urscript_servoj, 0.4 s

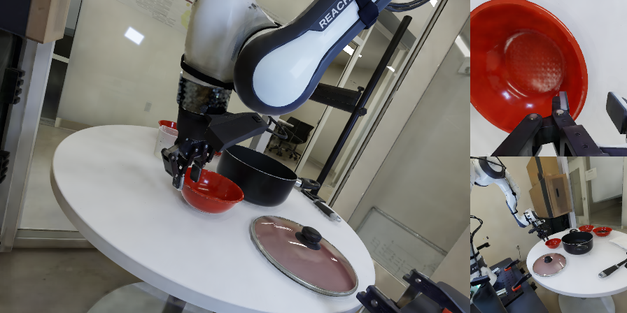R joints 23 37 1 -116 -39 150 37, 549 207 68, 15 -26 -95, -35 89 -30, 43. Camera 136 474 275, 73 -64 -24, -54 -75 38
servoj([0.4046, 0.6444, 0.0095, -2.0306, -0.6739, 2.6222, 0.6405])
rq_move(130)

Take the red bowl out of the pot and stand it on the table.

servoj([0.3821, 0.4142, 0.0993, -2.1089, -0.5555, 2.4441, 0.5458])
rq_move(0)
